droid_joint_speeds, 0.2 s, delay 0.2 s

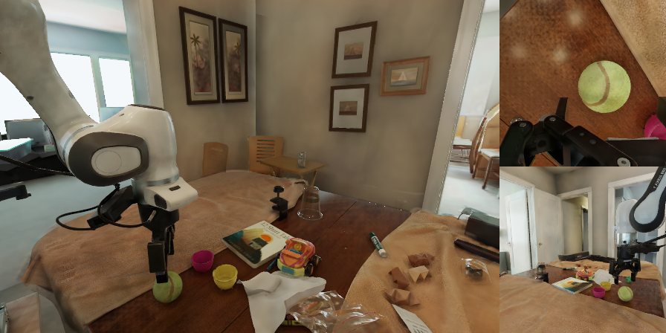R joints -9 -7 12 -163 3 156 35, 363 22 82, 0 0 -100, 54 84 0, 88. Camera 197 -440 443, 64 72 -27, 74 -67 0

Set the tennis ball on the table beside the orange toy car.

[-0.02, 0.31, -0.06, 0.03, -0.30, 0.27, 0.20, 0.00]
